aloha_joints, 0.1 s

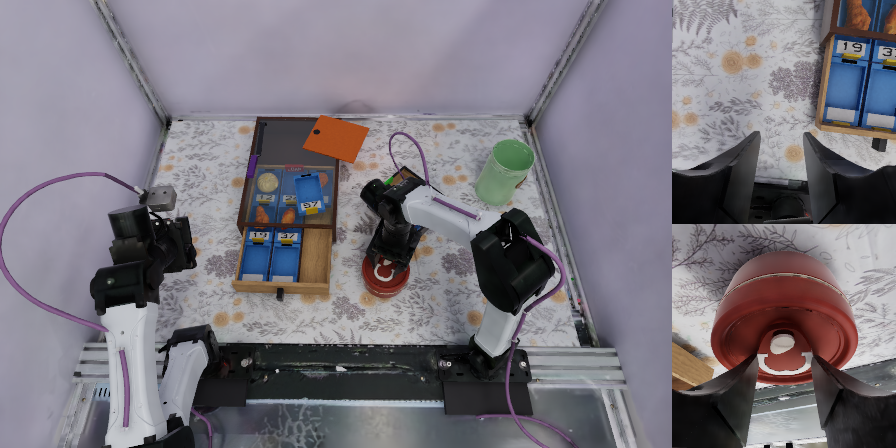R joints 37 103 72 -60 0 63, 216 -98 73, -1 -1 -100, -42 -91 2, 47. L joints 11 40 53 -59 5 4, 184 335 220, 71 6 -71, 9 -100 1, 39. Camera -174 -3 966, 49 3 -87, 1 -100 -2
[0.195, 0.696, 0.930, -1.030, 0.094, 0.068, 0.44, 0.651, 1.795, 1.249, -1.051, -0.001, 1.095, 0.55]

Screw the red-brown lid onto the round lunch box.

[0.195, 0.696, 0.930, -1.030, 0.094, 0.068, 0.44, 0.651, 1.795, 1.249, -1.051, -0.001, 1.095, 0.72]
